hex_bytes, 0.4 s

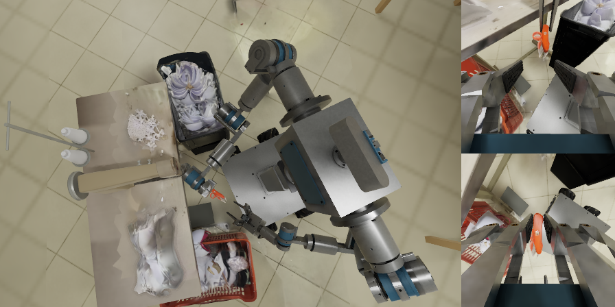R -107 1351 24, 0 100 1, 59 -1 81, 20. L 8 1333 -78, -60 70 39, 55 0 84, 60. Base. Camera 1394, 0 99 16, 100 0 0

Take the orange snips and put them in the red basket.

7AE7C77FF8007F67D2FFF86D8078407F481380B578800800800
